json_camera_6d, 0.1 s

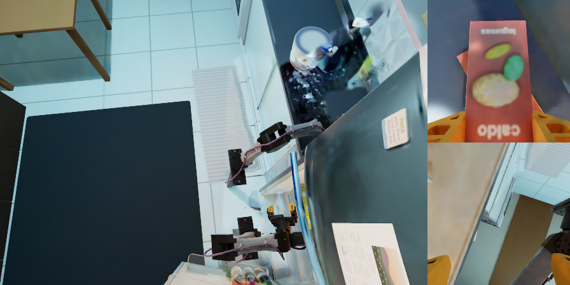R 325 307 1148, 15 -65 75, -93 16 33, 77. L 623 3 1231, 60 42 68, -30 91 -30, 42. Camera 1248, 0 -31 -95
{"right": {"position": [0.325, 0.307, 1.148], "rotation": [0.334, 0.743, 0.580, -0.931, 0.164, 0.326], "gripper": 0.077}, "left": {"position": [0.623, 0.003, 1.231], "rotation": [0.742, 0.023, -0.670, -0.299, 0.906, -0.300], "gripper": 0.042}}

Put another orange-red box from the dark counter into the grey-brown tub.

{"right": {"position": [0.325, 0.308, 1.148], "rotation": [0.335, 0.743, 0.580, -0.931, 0.165, 0.326], "gripper": 0.078}, "left": {"position": [0.587, -0.004, 1.217], "rotation": [0.705, 0.231, -0.671, -0.461, 0.868, -0.186], "gripper": 0.031}}
